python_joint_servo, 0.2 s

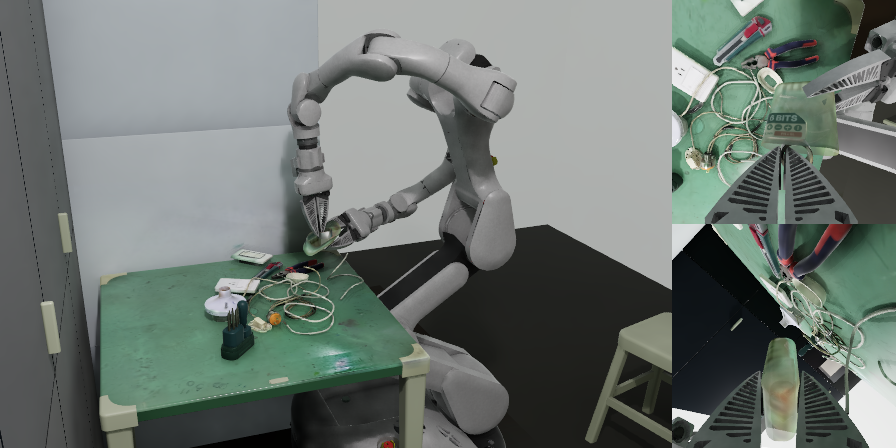R joints -121 -8 9 -107 137 -47 1, 347 -114 135, 87 50 -2, -36 61 -71, 49. L joints -48 -8 123 -83 -102 67 -26, 390 -41 192, -8 10 -99, -99 -16 7, 5. Camera 955 1693 877, -32 -88 -34, -94 34 0
right.servo_j([-2.107, -0.134, 0.158, -1.860, 2.390, -0.821, 0.024])
right.gripper.move(0.049)
left.servo_j([-0.843, -0.133, 2.148, -1.441, -1.785, 1.161, -0.449])
left.gripper.move(0.005)

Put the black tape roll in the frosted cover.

right.gripper.move(0.039)
left.servo_j([-0.843, -0.133, 2.147, -1.442, -1.786, 1.157, -0.452])
left.gripper.move(0.001)
